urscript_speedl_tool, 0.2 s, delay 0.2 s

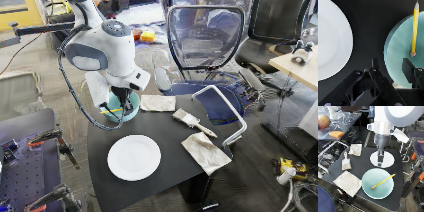R -131 537 558, -8 98 18, -41 -20 89, 40. Camera 654, 0 68 73, 100 0 0

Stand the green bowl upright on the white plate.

speedl(in_tool([0.001, 0.004, 0.068, 0.00, 0.00, 0.00]), a=5)
rq_move(140)
